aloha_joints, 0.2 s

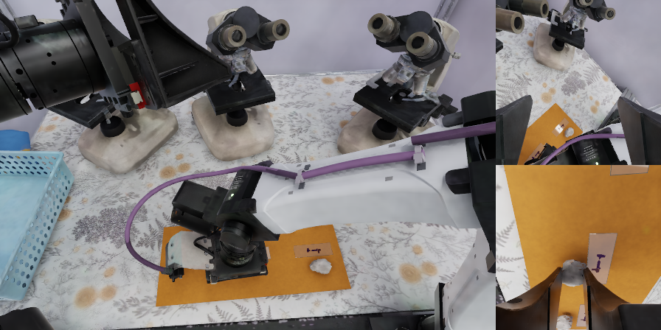R joints 67 107 67 -43 -3 -30, 134 -8 28, 1 15 -99, 99 12 3, 23. L joints -42 57 66 -15 13 -30, 217 42 398, 59 -80 -10, -67 -56 49, 87. Camera -47 -2 571, 61 -2 -79, -5 -100 -1
[-0.734, 0.987, 1.157, -0.268, 0.226, -0.520, 1.00, 1.162, 1.865, 1.169, -0.747, -0.058, -0.516, 0.26]

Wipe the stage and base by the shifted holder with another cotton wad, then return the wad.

[-0.734, 0.987, 1.157, -0.268, 0.226, -0.520, 1.00, 1.165, 1.872, 1.169, -0.757, -0.069, -0.516, 0.00]
